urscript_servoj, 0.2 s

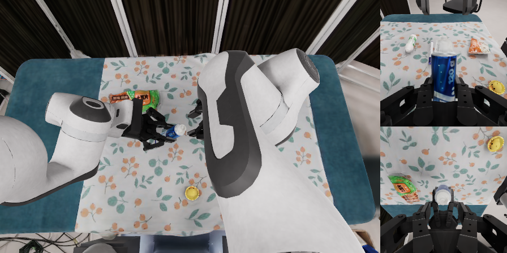R joints -38 -29 48 -148 64 112 18, 391 -48 254, 0 58 -82, -100 1 1, 44. L joints 11 -1 -21 -150 -77 124 97, 394 23 162, -1 -82 -58, -100 1 1, 28. Camera 157 -37 853, 35 0 -94, 0 -100 0
servoj([-0.6602, -0.5139, 0.8313, -2.5801, 1.1131, 1.9605, 0.3117]) # right
rq_move(122) # right
servoj([0.1869, -0.0119, -0.3583, -2.6131, -1.3522, 2.1642, 1.6912]) # left
rq_move(172) # left

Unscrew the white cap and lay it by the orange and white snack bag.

servoj([-0.6737, -0.5061, 0.8400, -2.5716, 1.1119, 1.9610, 0.3050]) # right
rq_move(255) # left
